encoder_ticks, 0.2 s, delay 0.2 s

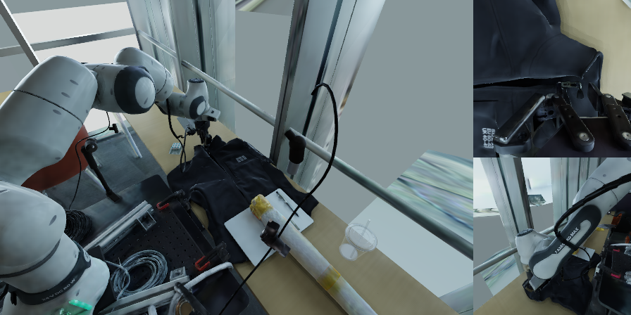R joints 38 65 -5 -72 3 138 39, 595 423 61, 0 -1 -100, 8 100 -1, 40. Camera 210 -383 804, 43 58 -69, 81 -59 0
2485,2787,1995,1230,2083,3613,2488,40

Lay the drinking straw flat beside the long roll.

2485,2652,1951,1077,2066,3632,2500,40
